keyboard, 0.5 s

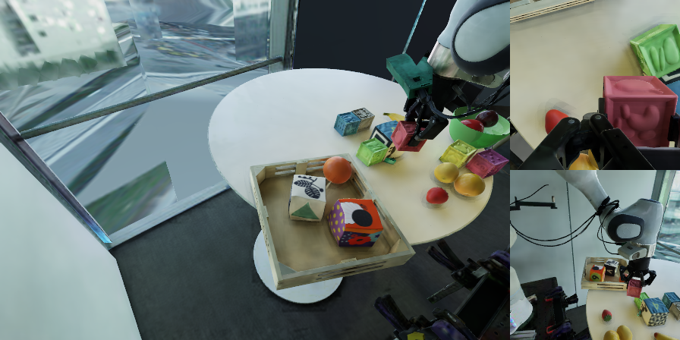R 386 381 484, 0 100 2, 6 -2 100, 50. Camera 518, 0 72 69, 100 0 0

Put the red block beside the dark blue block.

> d1 f2 s1 x40
